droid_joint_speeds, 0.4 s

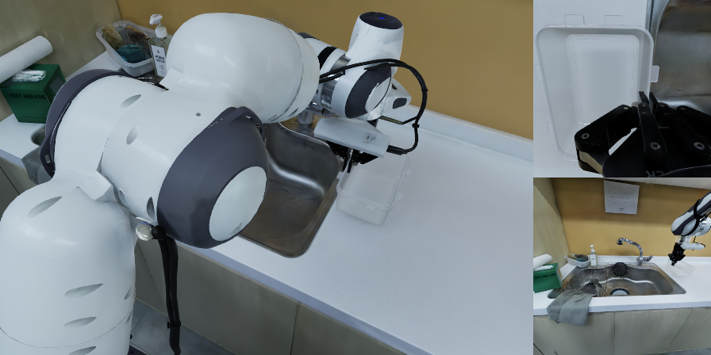R joints -8 23 -4 -98 3 123 -13, 651 -129 395, 2 1 -100, 1 100 1, 6. Camera 4 -240 1051, 60 29 -74, 44 -90 0

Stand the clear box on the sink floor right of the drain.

[0.17, 0.00, 0.07, 0.00, -0.04, -0.01, 0.25, 1.00]
